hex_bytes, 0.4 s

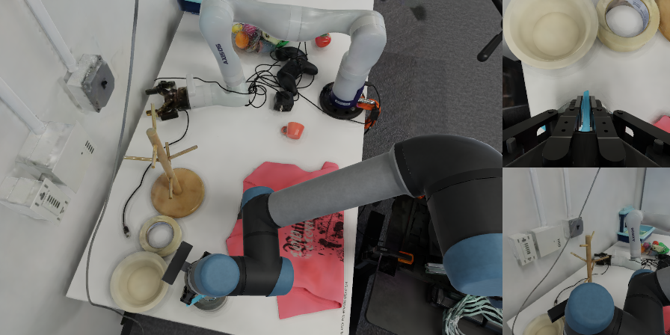R -148 937 160, -31 94 14, 42 0 91, 8. Camera 1026, 0 89 45, 100 0 0

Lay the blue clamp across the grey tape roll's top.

8027FE7FA800800800FF5
